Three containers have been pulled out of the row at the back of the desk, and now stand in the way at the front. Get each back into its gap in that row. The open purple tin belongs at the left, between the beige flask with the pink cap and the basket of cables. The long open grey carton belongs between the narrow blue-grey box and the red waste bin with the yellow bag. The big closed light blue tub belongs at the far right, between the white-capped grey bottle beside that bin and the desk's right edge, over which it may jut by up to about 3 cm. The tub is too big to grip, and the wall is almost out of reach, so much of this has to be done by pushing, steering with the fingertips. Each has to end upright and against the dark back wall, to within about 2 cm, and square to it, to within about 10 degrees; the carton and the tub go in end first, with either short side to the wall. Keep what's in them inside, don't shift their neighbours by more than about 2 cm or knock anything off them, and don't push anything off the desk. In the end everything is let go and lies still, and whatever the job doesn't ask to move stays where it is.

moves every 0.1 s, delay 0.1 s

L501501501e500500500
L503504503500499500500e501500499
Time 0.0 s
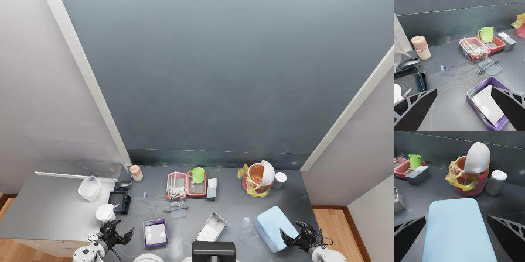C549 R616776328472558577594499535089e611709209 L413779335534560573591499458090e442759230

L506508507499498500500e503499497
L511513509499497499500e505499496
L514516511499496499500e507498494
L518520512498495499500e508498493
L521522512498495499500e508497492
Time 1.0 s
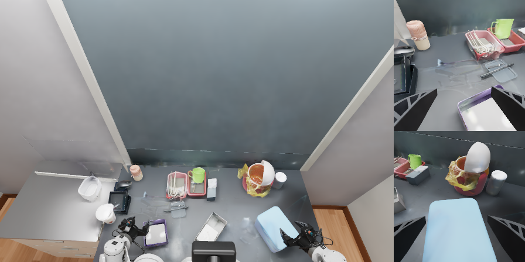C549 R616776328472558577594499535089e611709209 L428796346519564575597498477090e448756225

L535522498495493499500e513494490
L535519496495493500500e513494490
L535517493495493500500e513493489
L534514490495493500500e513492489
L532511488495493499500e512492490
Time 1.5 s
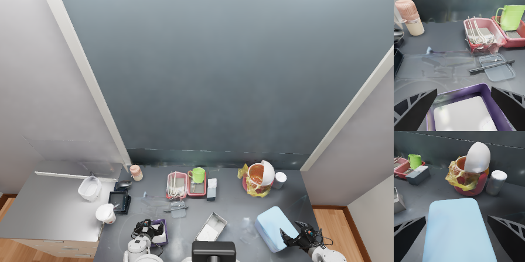C549 R616776328472558577594499535089e611709209 L443806345507570571600499491090e454754220

L529508487496494499500e512492490
L526506486496495500500e511493491
L523505486495495500500e509493493
L520503488496496500500e508495494
L516501491497497500500e507495495
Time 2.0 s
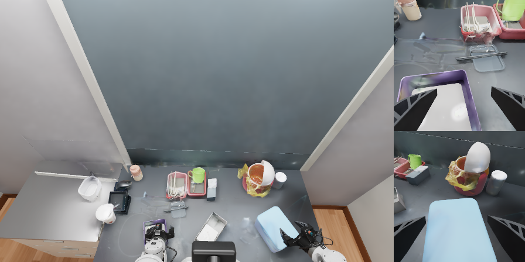C549 R616776328472558577594499535089e611709209 L455809339499575566600500502090e459751217

L511501492498497500500e505496496
L507500495e503497497
L504500497e502499499
hold
hold
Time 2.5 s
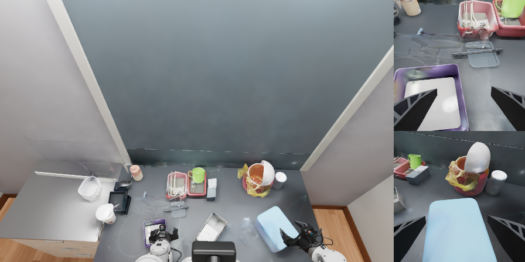C549 R616776328472558577594499535089e611709209 L459809337497576564600500505090e461750215

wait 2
L500505502499496500468
L499511506499493500468
L501511508500493499481
L501511505501496500466
L501513503501498500469
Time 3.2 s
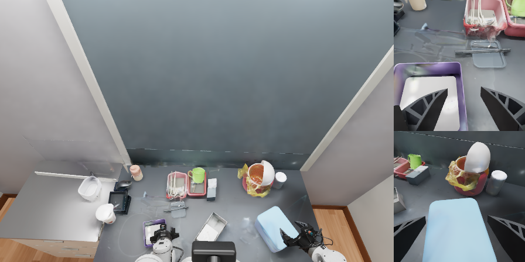C549 R616776328472558577594499535089e611709209 L458813338491577563599500513053e466751218

L501515500500499500482
L500513501
L500511501
L499510501
L499509501
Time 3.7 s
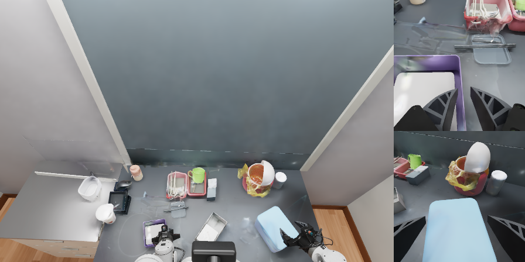C549 R616776328472558577594499535089e611709209 L459819338491577564599500515029e467752219

L499509501
L499506501
L499503501
hold
L499500502500500500471
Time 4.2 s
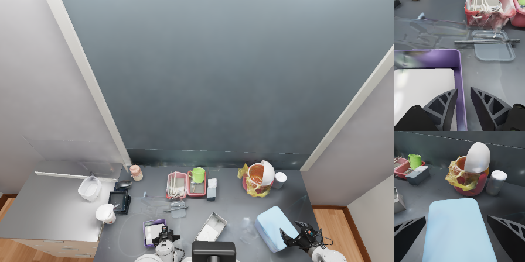C549 R616776328472558577594499535089e611709209 L459822338490577563599500515029e467753219

L499500501500500500471
L499500501500500500485
hold
hold
hold
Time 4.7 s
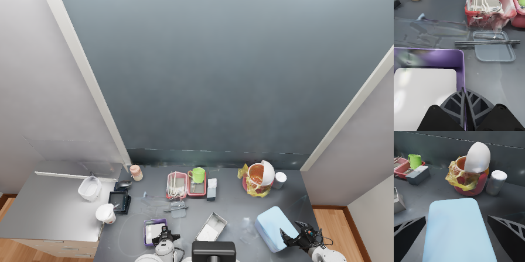C549 R616776328472558577594499535089e611709209 L459822339490577563599500515002e467753219

L500494500
L500488500
L499483501
L500482502
L500485502
L500491501
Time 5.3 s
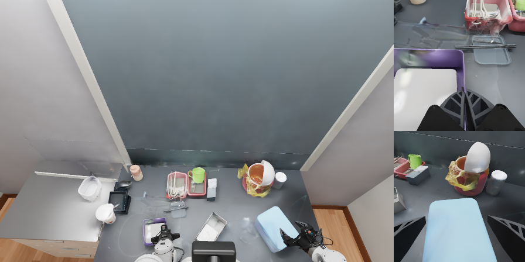C549 R616776328472558577594499535089e611709209 L459817338491577563599500514002e467752219

L499496501
L500498501
L500497501
L500497501
L499497501
L499498501
hold
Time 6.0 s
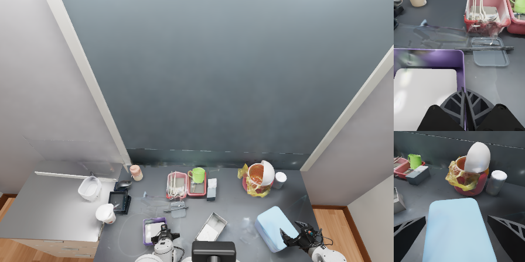C549 R616776328472558577594499535089e611709209 L459816338491577563599500514002e467752219

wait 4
L499496505
L497492509
L496489513501501500498
L496489513
L497491511
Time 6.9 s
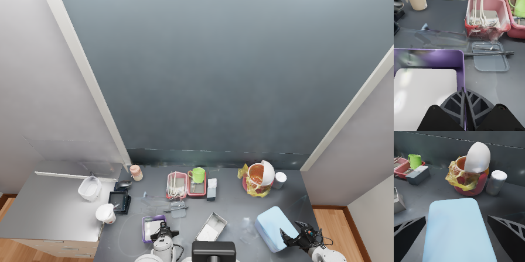C549 R616776328472558577594499535089e611709209 L458813341491577563599500514002e467754221

L496493513
L495496515500502500498
L494497517
L494497516
L495498515501502500498
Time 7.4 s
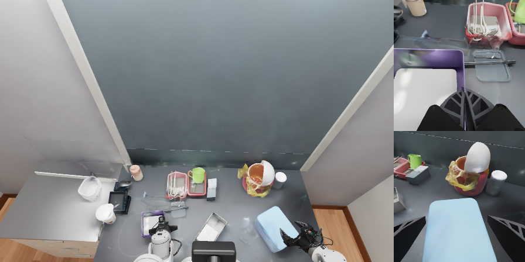C549 R616776328472558577594499535089e611709209 L456811347492577563599500513002e465759226

L495499515
L494499516
L495499517500502500498
L495499517e487509516
L493498516
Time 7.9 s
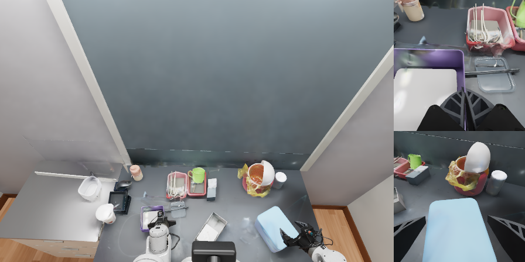C549 R616776328472558577594499535089e611709209 L454811354494577563600500510002e462763233

L493499516501502500498
L494499516
L495499511
L496499511
L496500513500501500498
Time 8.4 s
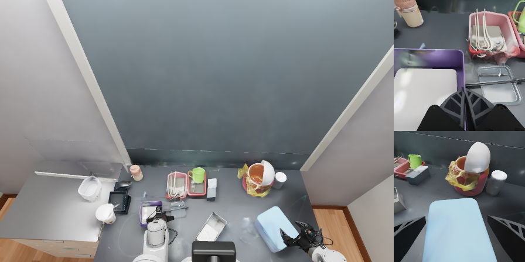C549 R616776328472558577594499535089e611709209 L451811360495577564600500508002e457766239

L494499516500502501498
L494498516
L494498516500501500498
L493499516500502500498e471501516
L494499516
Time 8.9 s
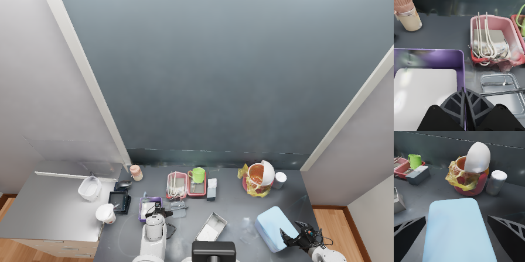C549 R616776328472558577594499535089e611709209 L449811367497577564600499506002e452768246

L493498516
L496499516500502501498
L495499517
L495499517
L496499516500501500498
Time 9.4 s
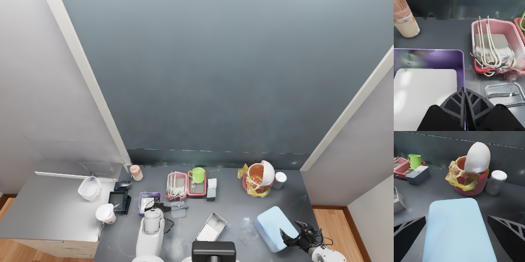C549 R616776328472558577594499535089e611709209 L447811374498577564600500504002e443768254

L496499516
L495499517500502501498
L495499517
L496499516
L498498511
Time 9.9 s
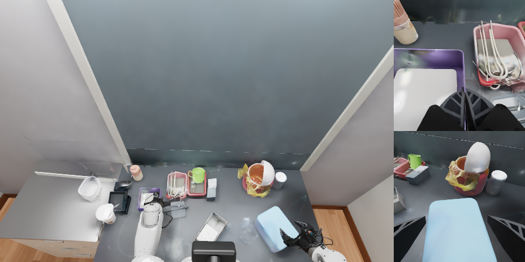C549 R616776328472558577594499535089e611709209 L446812382498577563600500502002e440768261

L499498511501501500498e486496510
L498500514e483495513
L495500516
L497499517500501500498
L498499517
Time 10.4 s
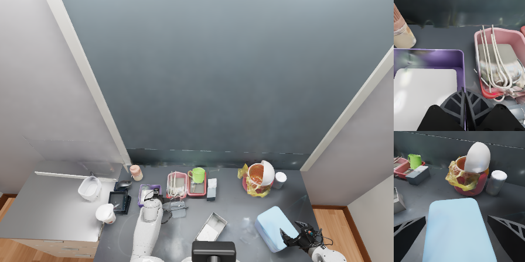C549 R616776328472558577594499535089e611709209 L445812387499577564600500501002e435767267

L498499517501502500498
L498499517e485493517
L497499517e485492518
L495498511
L496497512
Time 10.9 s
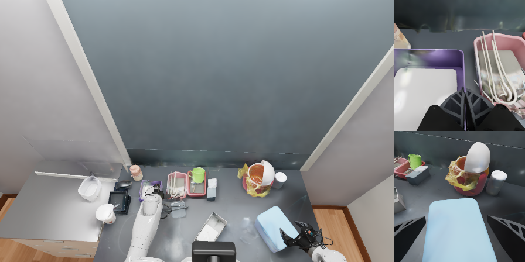C549 R616776328472558577594499535089e611709209 L445813395501577564600499499002e431765274

L498500514
L499499517500501500498e490492518
L500499518e488491519
L496499518
L497498518
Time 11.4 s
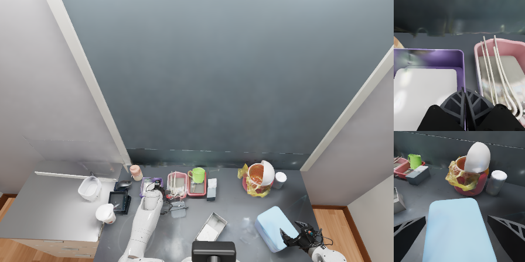C549 R616776328472558577594499535089e611709209 L446814401502577564600499498002e429763281

L498498517501501501498
L499498517e493491517
L499498511e491492512
L495498512
L496499515500501500498
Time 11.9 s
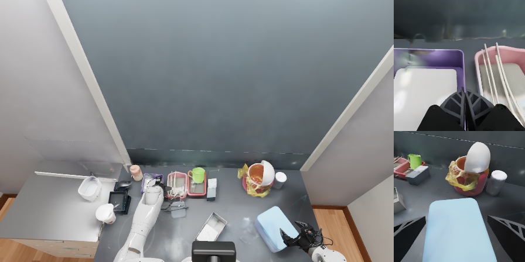C549 R616776328472558577594499535089e611709209 L446815407502577564600500497002e427760288

L499499517
L498498518
L499498518
L501499517e498490518
L501499517e497489518
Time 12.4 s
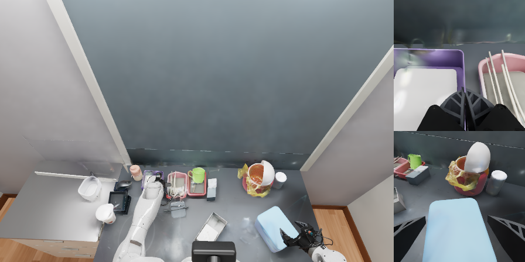C549 R616776328472558577594499535089e611709209 L446816414503577564600499496002e428758295

L496498517
L495496513501500501498
L499497513
L500501514
L500500516
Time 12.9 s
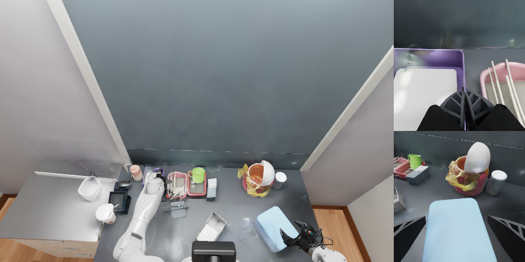C549 R616776328472558577594499535089e611709209 L446817420503577564600500496002e429754301

L500499516
L501499515
L501499514
L500498512
L500498511e501491512
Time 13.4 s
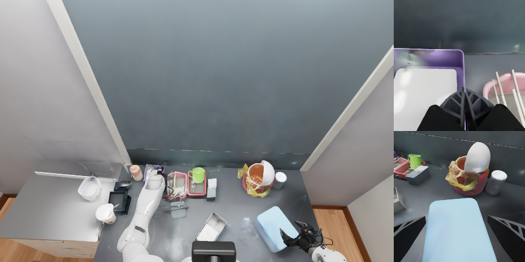C549 R616776328472558577594499535089e611709209 L446818426503577564600500496002e432752307

L500498511e501491512
L497498510
L497497509
L501498508
L500498506
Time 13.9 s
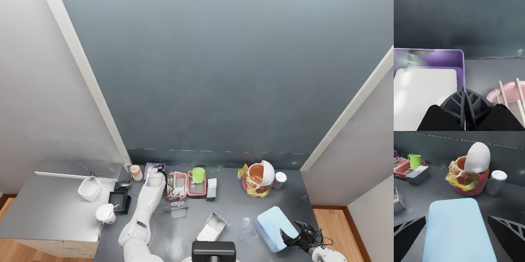C549 R616776328472558577594499535089e611709209 L447819430502577564600500496002e433749311

L499498505
L499499505
L500500506
L500499506
L500499505
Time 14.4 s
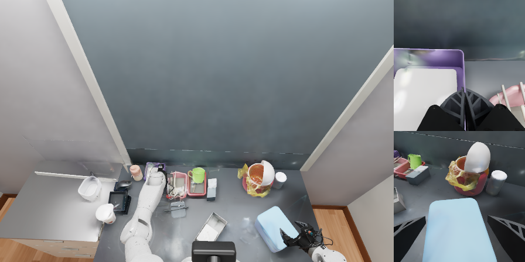C549 R616776328472558577594499535089e611709209 L447820432502577564600500496002e435748313

L499499505
L500500506
L500499506
L500499506
L500499505
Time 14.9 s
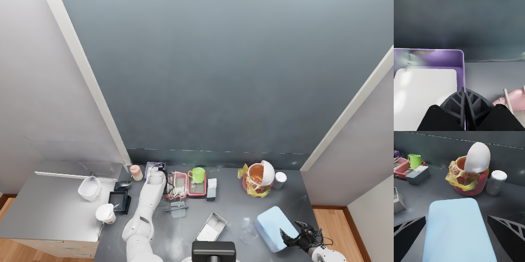C549 R616776328472558577594499535089e611709209 L447821433502577564600500496002e437747315

L500499505
L500499506
L499498504
L500498502
L500498502
